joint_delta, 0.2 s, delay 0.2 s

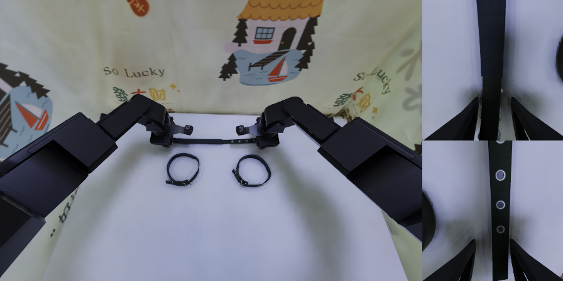R joints -37 18 47 -56 -2 60 51, 566 -159 14, 9 2 -100, 100 1 9, 42. L joints 39 -21 -50 55 -1 -61 -44, 571 194 14, 9 -1 -100, -100 4 -9, 40. Torso joints 19. Base. Camera 217 23 631, 50 1 -87, 0 -100 -1

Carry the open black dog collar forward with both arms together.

R500498501502505493499481 L504505497493494508501479 B500500500
